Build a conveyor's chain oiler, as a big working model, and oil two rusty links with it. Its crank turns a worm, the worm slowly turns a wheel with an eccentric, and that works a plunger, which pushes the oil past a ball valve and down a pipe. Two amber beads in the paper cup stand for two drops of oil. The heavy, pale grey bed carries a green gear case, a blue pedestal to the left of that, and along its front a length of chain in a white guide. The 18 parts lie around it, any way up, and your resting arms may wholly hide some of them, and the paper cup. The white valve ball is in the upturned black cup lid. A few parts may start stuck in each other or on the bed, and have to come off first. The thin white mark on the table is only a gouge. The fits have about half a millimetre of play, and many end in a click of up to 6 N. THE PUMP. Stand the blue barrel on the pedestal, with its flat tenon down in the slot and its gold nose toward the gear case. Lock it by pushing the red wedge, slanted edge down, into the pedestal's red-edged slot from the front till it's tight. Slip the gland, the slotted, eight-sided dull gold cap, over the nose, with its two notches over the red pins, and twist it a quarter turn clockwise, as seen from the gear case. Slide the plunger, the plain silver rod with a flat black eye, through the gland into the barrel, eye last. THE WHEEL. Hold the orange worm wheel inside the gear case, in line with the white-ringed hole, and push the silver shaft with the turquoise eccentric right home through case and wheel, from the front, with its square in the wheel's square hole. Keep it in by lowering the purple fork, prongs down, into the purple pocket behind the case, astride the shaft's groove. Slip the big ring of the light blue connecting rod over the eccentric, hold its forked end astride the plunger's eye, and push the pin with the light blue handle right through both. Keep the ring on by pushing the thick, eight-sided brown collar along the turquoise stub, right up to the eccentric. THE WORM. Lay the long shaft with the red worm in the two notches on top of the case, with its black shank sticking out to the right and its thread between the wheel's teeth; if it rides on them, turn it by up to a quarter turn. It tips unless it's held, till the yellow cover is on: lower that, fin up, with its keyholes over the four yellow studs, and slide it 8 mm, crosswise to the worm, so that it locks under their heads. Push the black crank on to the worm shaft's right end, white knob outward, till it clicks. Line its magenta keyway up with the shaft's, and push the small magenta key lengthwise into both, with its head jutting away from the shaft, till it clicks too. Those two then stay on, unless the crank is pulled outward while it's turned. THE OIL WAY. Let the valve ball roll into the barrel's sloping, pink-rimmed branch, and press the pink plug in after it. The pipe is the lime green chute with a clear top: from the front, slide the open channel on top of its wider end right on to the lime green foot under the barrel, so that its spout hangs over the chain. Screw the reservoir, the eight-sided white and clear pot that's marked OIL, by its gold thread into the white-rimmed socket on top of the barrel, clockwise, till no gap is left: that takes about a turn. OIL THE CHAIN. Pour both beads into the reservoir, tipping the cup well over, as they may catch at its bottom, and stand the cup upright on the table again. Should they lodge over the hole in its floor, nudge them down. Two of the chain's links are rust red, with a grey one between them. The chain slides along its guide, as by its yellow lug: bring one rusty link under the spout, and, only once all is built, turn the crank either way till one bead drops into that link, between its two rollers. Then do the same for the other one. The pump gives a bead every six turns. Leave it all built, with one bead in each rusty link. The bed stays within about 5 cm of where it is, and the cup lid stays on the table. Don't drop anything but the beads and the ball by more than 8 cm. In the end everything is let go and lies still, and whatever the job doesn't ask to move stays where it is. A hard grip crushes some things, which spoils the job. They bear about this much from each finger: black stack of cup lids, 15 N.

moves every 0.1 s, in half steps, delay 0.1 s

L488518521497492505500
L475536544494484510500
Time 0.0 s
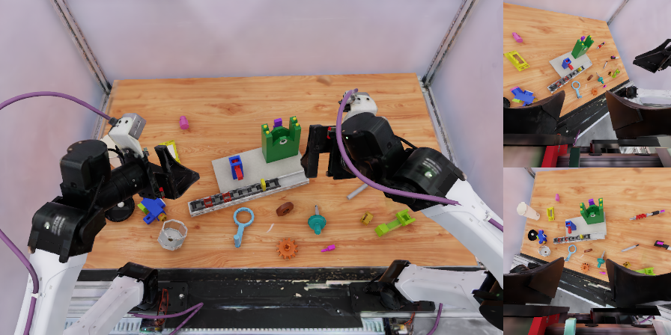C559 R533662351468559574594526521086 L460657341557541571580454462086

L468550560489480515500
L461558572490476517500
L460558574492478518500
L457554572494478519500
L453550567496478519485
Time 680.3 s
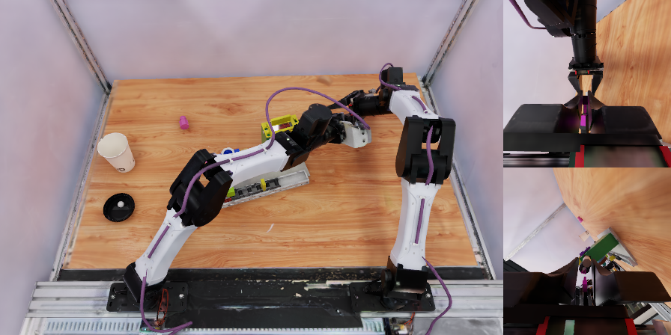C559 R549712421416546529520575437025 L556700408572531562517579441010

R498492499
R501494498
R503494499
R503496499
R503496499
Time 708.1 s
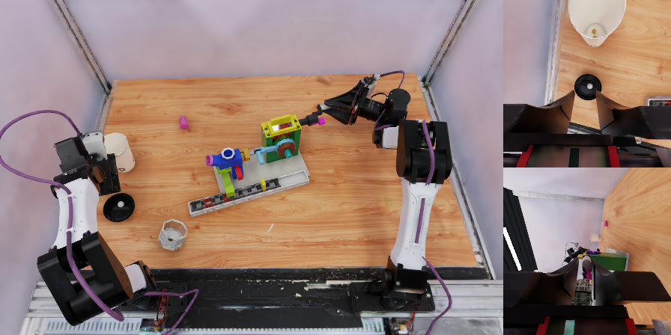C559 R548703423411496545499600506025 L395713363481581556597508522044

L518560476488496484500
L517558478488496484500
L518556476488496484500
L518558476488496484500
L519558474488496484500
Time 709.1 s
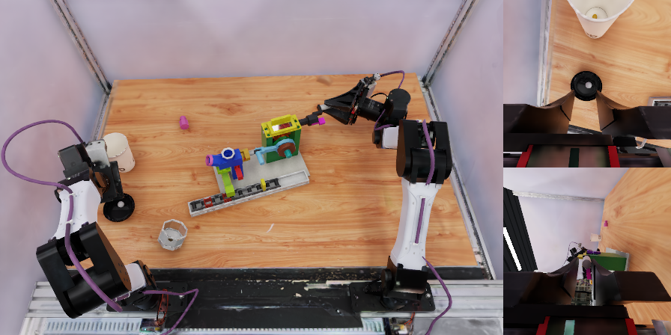C559 R548703423411496545499600506025 L395720361483583553597504524044

L519538479489498487500
L518532480491498488500
L513522485493498492500
L508508491
L503502495
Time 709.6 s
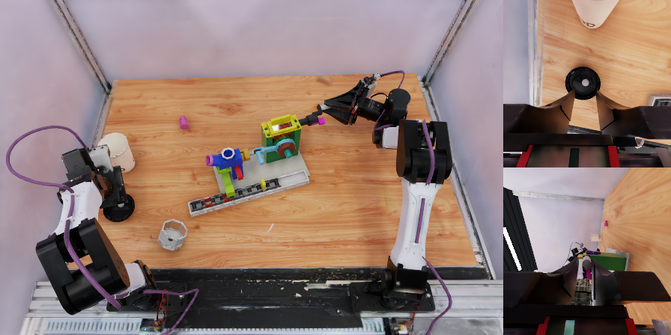C559 R548703423411496545499600506025 L398725359487586549597501525044

L500500496
L500500496
L500500496
hold
hold
hold
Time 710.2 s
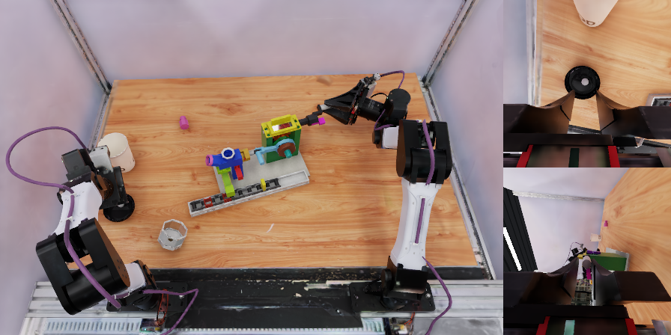C559 R548703423411496545499600506025 L398725358487586549597500525044

hold
hold
hold
L499512506501502503492
L499522511499502502492
L498530512499502502493
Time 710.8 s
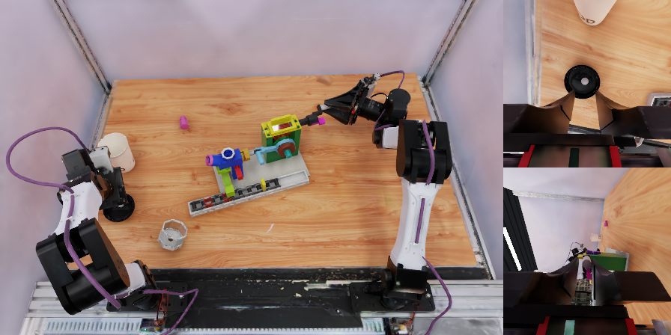C559 R548703423411496545499600506025 L398725358488587548597500525040

L496532516
L494526515
L493518517506500506500
L495518518506500506500
L495518518504500505500
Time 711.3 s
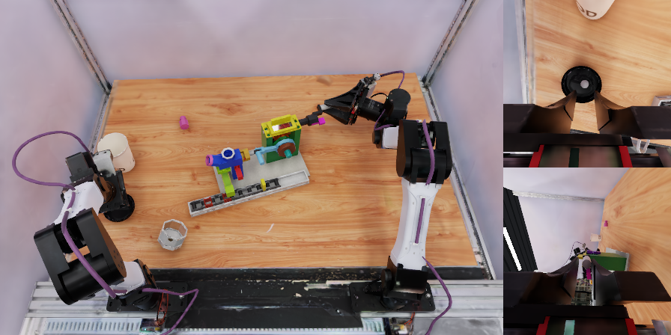C559 R548703423411496545499600506025 L398730358489588546597499525037

L495520518
L496514516
L497508514504500505500
L498504512504500505500
L498502512
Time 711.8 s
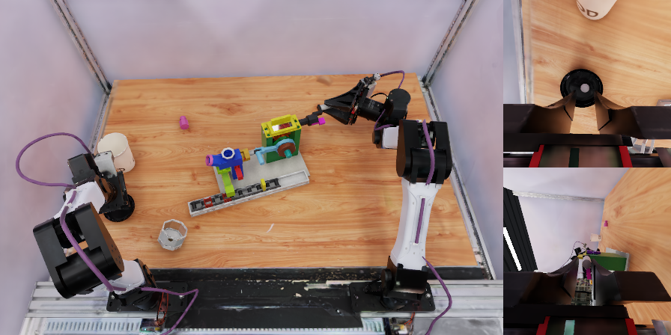C559 R548703423411496545499600506025 L397733359488588547597499525037

L499504511
L498504508
L499504506
L498502503
hold
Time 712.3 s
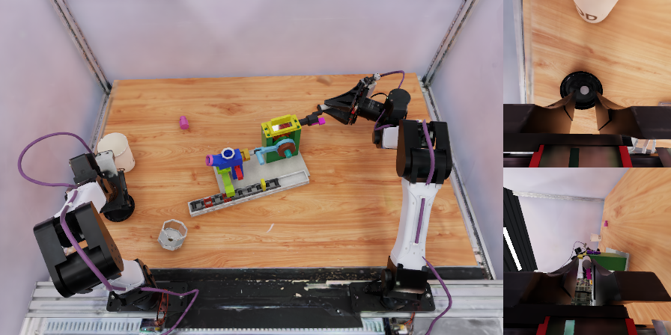C559 R548703423411496545499600506025 L397733360487587548597500525037

hold
hold
L498502499
L498504499
L497506498
L497506498
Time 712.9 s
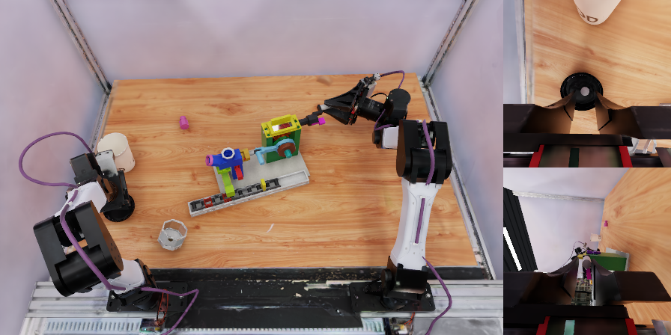C559 R548703423411496545499600506025 L397734361487587548597501525037

L497504498
L497502498
L497502498500500500463
L497502498500500500463
L499502497500502500476
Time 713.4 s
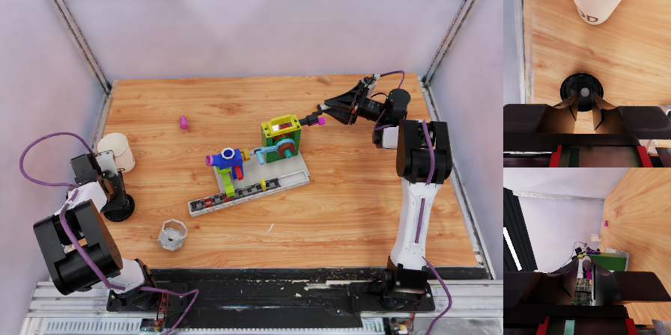C559 R548703423411496545499600506025 L397734361487587548597501525021

L499502497500502500484
L499500497500502500484
L500500500500502500484
hold
hold
hold
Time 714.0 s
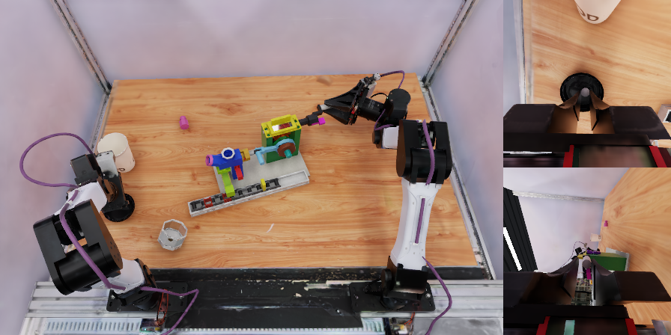C559 R548703423411496545499600506025 L397735361487587548597501525017

hold
L500484500
L500470500
L500454500
L499440502
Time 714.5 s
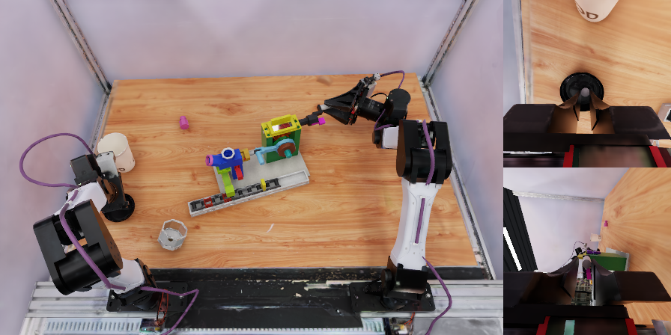C559 R548703423411496545499600506025 L397735360487587547597501525017

L525438521501508487490
L552448534497518473490
L578460537490524460490
L596472533486528451490
L607474526484528447490
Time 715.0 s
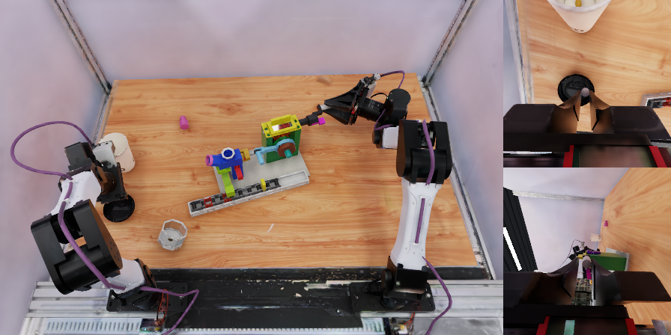C559 R548703423411496545499600506025 L402727364499589546598491518017

L609468523483526445490
L610458521483524445490
L611454519481522444490
L614448514478520442490
L616444510476518441490
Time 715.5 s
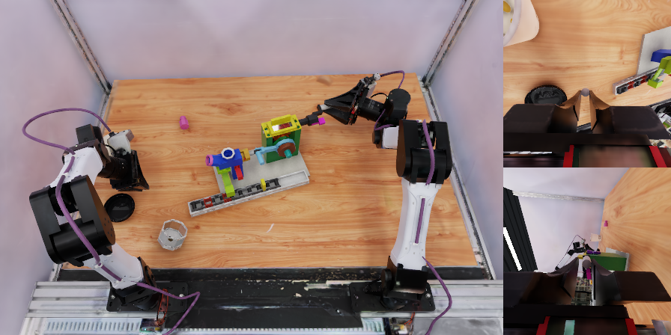C559 R548703423411496545499600506025 L418724370532588536593464504017

L615438508474516440490
L614434505473514439490
L612428506470512439490
L612426506468512438490
L586436498474506453490
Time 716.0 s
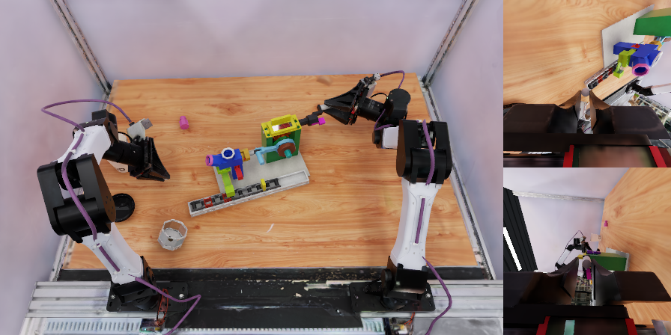C559 R548703423411496545499600506025 L435717374561577520579438500017

L586434498472504452490
L583432499471504454490
L573436505475504458490
L573444505475502463490
L565448498475500467490
